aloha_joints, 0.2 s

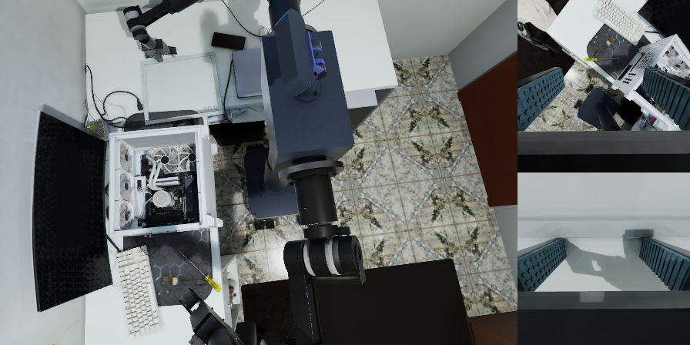R joints -24 56 -37 65 68 -79, 527 -613 7, 1 -38 -93, 100 4 0, 83. L joints -56 2 -105 76 -126 118, 303 492 541, 30 -2 -95, 60 -77 21, 84. Camera 152 318 1271, -2 -21 -98, -99 12 0
[-0.983, 0.039, -1.828, 1.321, -2.205, 2.067, 1.00, -0.425, 0.971, -0.648, 1.127, 1.184, -1.385, 0.98]

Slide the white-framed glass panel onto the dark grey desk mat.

[-0.983, 0.039, -1.828, 1.321, -2.205, 2.067, 1.00, -0.424, 0.977, -0.671, 1.123, 1.195, -1.364, 1.00]
